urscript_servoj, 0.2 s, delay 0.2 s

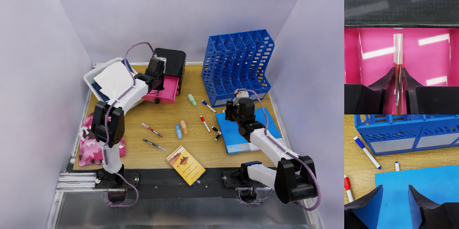R joints 10 64 29 3 7 3, 324 -265 116, 85 3 -53, 4 -100 2, 40. L joints -26 110 91 -27 -9 -11, 464 105 155, 69 -15 -71, -20 -98 2, 10. Camera -170 42 962, 49 0 -87, -1 -100 0
servoj([0.1683, 1.1176, 0.5063, 0.0506, 0.1209, 0.0480]) # right
rq_move(134) # right
servoj([-0.4554, 1.9185, 1.5898, -0.4770, -0.1590, -0.1974]) # left
rq_move(224) # left

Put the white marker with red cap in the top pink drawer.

rq_move(137) # right
servoj([-0.4532, 1.9111, 1.5529, -0.4263, -0.1713, -0.1821]) # left
rq_move(181) # left
